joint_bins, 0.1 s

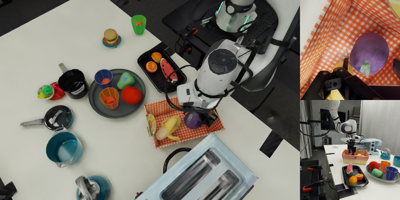R joints 41 29 -17 -124 18 154 5, 523 220 75, 4 1 -100, -9 100 1, 74. Camera 849 324 811, -31 -34 -89, -73 68 0

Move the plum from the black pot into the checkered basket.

129 127 127 127 127 127 128 216
